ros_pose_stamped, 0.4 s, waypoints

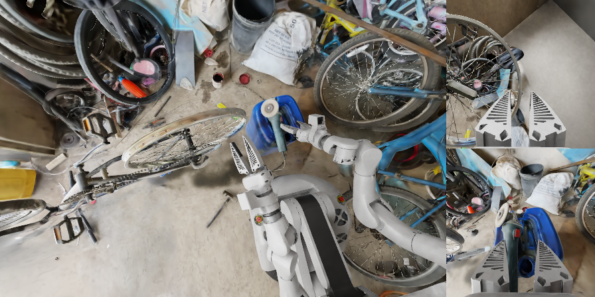R 608 -27 521, 61 14 -78, 0 -99 -17, 84. L 512 305 833, 99 17 4, 7 -62 78, 53. Camera 398 392 1416, 18 -5 -98, -23 -97 0
right_pose: {position: {x: 0.6078, y: -0.0273, z: 0.5208}, orientation: {x: -0.944, y: 0.027, z: -0.320, w: 0.081}}
right_gripper: {position: 0.0843}
left_pose: {position: {x: 0.5116, y: 0.3053, z: 0.8335}, orientation: {x: 0.596, y: 0.349, z: 0.676, w: 0.256}}
left_gripper: {position: 0.0534}

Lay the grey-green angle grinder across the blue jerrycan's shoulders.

right_pose: {position: {x: 0.6181, y: -0.0051, z: 0.5179}, orientation: {x: -0.947, y: 0.029, z: -0.306, w: 0.088}}
right_gripper: {position: 0.0840}
left_pose: {position: {x: 0.5115, y: 0.3054, z: 0.8336}, orientation: {x: 0.596, y: 0.349, z: 0.676, w: 0.256}}
left_gripper: {position: 0.0545}
